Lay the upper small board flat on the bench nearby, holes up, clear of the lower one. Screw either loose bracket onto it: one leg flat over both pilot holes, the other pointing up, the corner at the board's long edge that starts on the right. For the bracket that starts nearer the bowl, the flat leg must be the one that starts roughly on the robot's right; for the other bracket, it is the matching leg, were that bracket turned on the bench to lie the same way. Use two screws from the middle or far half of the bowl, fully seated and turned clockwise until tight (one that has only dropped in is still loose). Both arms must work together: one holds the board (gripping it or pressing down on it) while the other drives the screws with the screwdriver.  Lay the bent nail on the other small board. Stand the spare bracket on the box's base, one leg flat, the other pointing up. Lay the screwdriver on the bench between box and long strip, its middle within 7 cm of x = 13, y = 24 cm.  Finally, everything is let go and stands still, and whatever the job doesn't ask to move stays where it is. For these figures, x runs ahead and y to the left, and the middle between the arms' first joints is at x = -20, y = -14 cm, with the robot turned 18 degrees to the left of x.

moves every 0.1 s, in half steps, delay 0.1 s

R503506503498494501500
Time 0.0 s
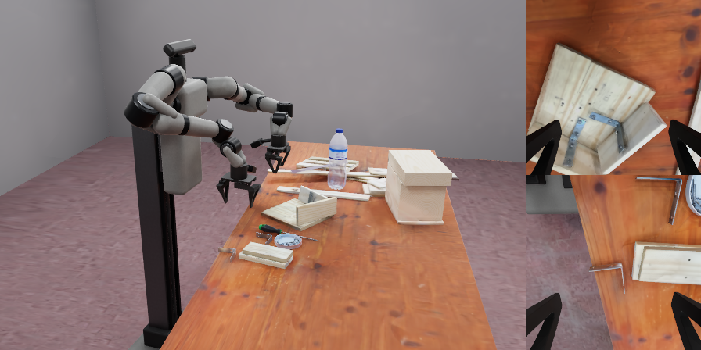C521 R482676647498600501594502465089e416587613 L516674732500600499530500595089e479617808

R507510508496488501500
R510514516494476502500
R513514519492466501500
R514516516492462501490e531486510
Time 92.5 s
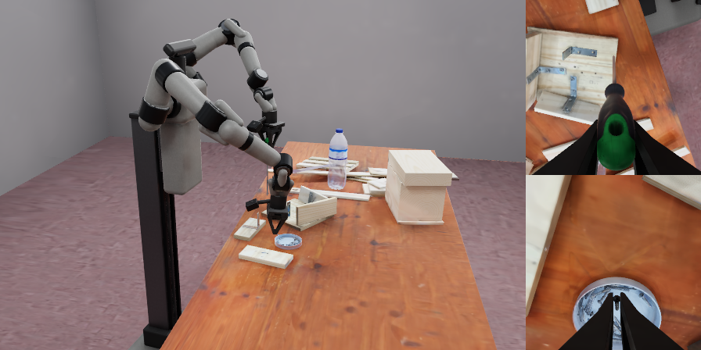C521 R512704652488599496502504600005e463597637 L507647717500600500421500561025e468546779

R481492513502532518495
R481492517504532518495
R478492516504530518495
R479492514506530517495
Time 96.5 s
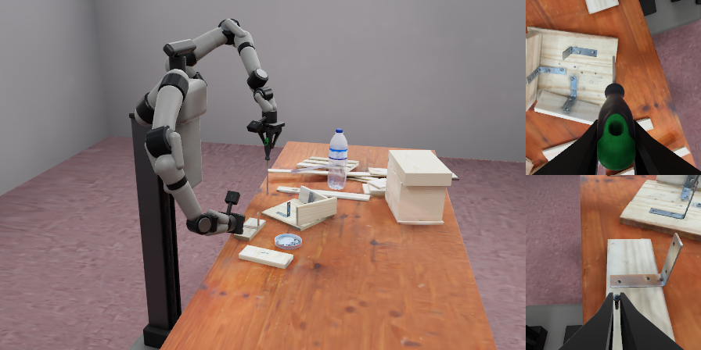C521 R481702670533536587593501464005e428612616 L507647717500600500421500561025e468546779

R506496498
R504498501
hold
hold
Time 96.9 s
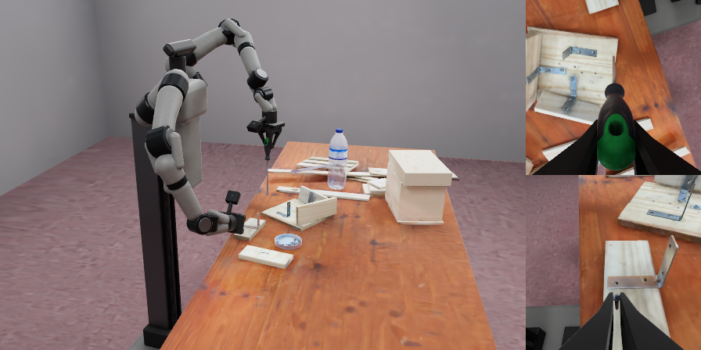C521 R482702669534536587593500464005e428612617 L507647717500600500421500561025e468546779

R510506518
R516512533
R514512533
R506512530
R504512524
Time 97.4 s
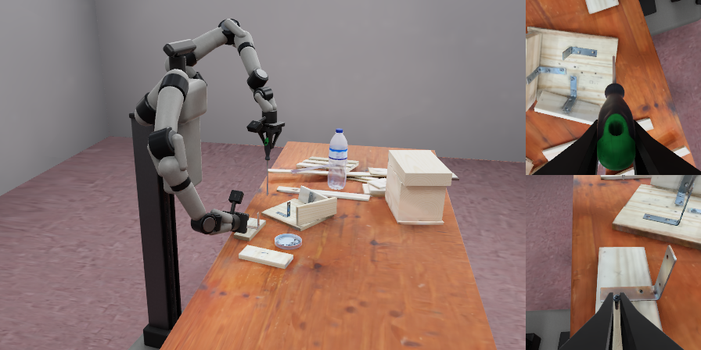C521 R485703673535535587593500463005e430613617 L507647717500600500421500561025e468546779

R505512526
R504510524
R502510518
R501508515
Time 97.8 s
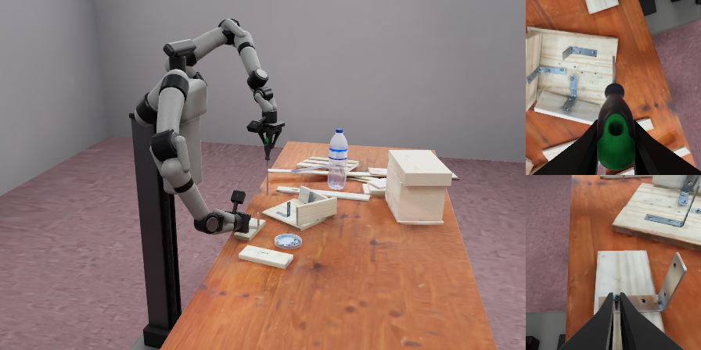C521 R487704676535535587593500463005e431615618 L507647717500600500421500561025e468546779

R500506511
R498504505
R496508506
R492510507
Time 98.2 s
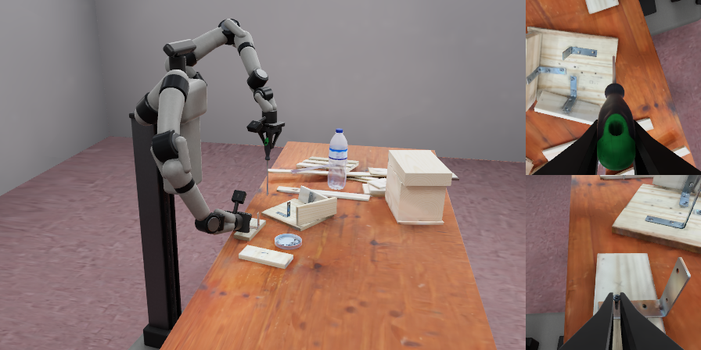C521 R487704678535535587593500463005e431616619 L507647717500600500421500561025e468546779

R494510508
R495512504
R499510503
R499508503
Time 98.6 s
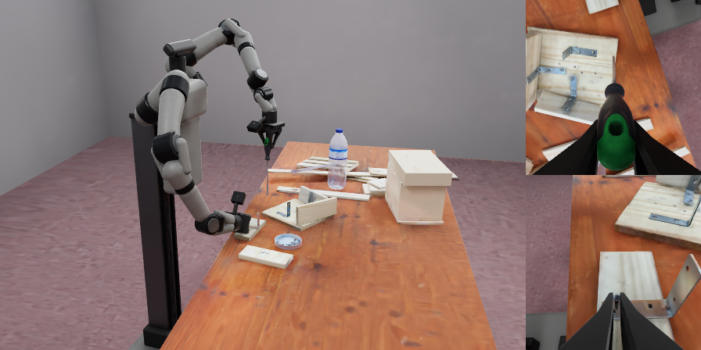C521 R487706678535535587593500463005e432617619 L507647717500600500421500561025e468546779

R499504503
R497504503
R497502503
R497502503
R497502503
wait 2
